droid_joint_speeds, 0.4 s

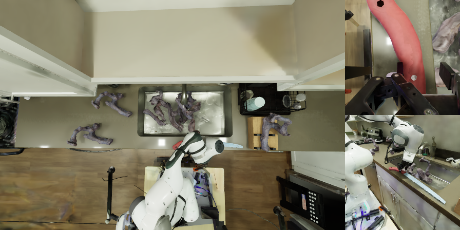R joints -72 -40 54 -155 55 104 36, 344 -10 19, 1 42 -91, 100 -1 0, 55. Camera 420 54 1150, 9 6 -99, 5 -100 -6

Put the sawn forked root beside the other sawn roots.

[-0.06, -0.08, -0.45, 0.35, -0.39, -0.48, 0.06, 0.20]
